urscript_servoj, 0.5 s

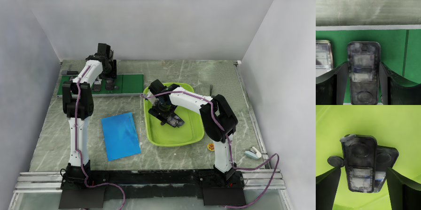R joints 40 115 83 -46 4 -16, 315 -72 38, 22 8 -97, 81 -57 13, 68. L joints -7 137 118 -40 -4 -7, 558 248 58, 54 1 -84, 2 -100 0, 46. Camera -184 8 942, 53 -3 -85, -2 -100 2
servoj([0.6958, 2.0086, 1.4534, -0.8002, 0.0724, -0.2796]) # right
rq_move(59) # right
servoj([-0.1244, 2.3877, 2.0577, -0.6993, -0.0720, -0.1145]) # left
rq_move(121) # left

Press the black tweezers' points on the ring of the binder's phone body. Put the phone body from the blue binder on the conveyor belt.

servoj([0.7007, 1.9963, 1.3959, -0.7316, 0.0663, -0.2641]) # right
servoj([-0.1245, 2.3940, 2.0136, -0.6429, -0.0724, -0.1141]) # left
rq_move(168) # left
